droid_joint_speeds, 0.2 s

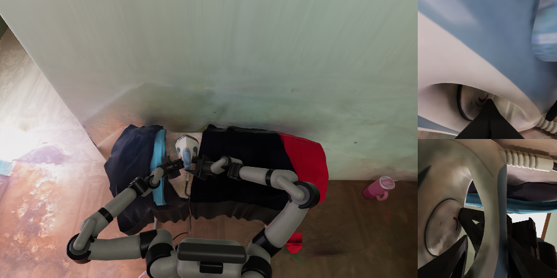R joints 44 160 76 -128 -78 11 7, 402 111 97, 24 87 -43, -96 14 -25, 38. L joints 42 97 54 -143 57 4 -18, 434 134 77, 60 -71 -37, -79 -42 -45, 0. Camera -91 22 1146, 52 0 -85, 5 -100 3

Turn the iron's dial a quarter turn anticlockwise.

[0.00, -0.02, -0.02, 0.00, 0.02, -0.01, -0.04, 1.00, 0.02, -0.10, 0.04, -0.08, -0.03, 0.07, -0.03, 1.00]
